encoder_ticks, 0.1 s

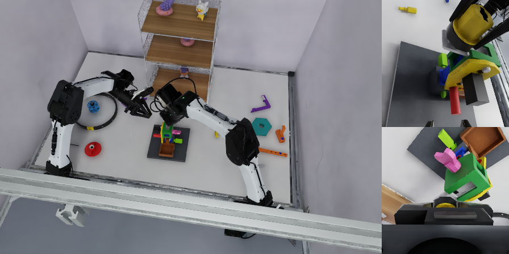R joints 55 118 108 -52 5 6, 303 7 157, 33 32 -89, -73 68 -2, 34. L joints -22 121 90 -53 67 50, 322 106 128, -32 -85 -43, -86 6 51, 21. Camera -390 -180 1202, 53 7 -84, 15 -99 1
2672,3392,3277,1451,2104,2122,34,1797,3427,3071,1442,2808,2616,21

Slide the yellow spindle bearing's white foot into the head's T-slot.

2680,3376,3250,1460,2108,2128,0,1797,3427,3071,1442,2808,2616,21
